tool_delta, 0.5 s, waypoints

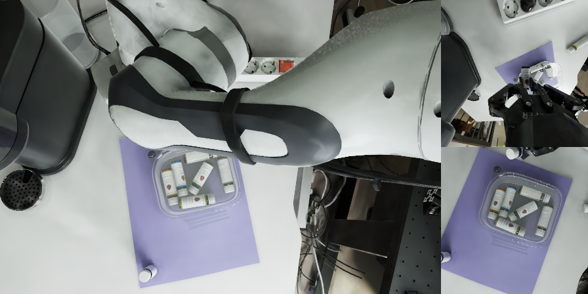R -106 664 175, -5 97 -24, 95 -2 -30, 24. Camera 798, 0 98 20, 100 0 0

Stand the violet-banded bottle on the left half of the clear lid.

R451541483503442499477
